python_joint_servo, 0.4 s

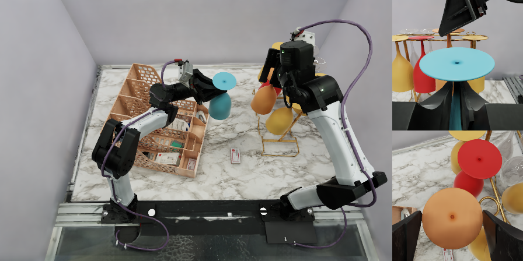R joints 25 82 106 -55 30 22, 357 -222 392, 87 -15 -47, -21 -98 -8, 76. L joints -29 105 68 77 55 -35, 335 -44 355, 1 -93 36, -100 0 2, 11. Camera -167 46 973, 48 0 -88, -1 -100 0
right.servo_j([0.429, 1.427, 1.847, -0.965, 0.532, 0.377])
right.gripper.move(0.076)
left.servo_j([-0.499, 1.829, 1.181, 1.340, 0.952, -0.610])
left.gripper.move(0.011)

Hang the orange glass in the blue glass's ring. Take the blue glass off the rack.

right.servo_j([0.355, 1.397, 1.801, -0.923, 0.440, 0.325])
right.gripper.move(0.035)
left.gripper.move(0.000)
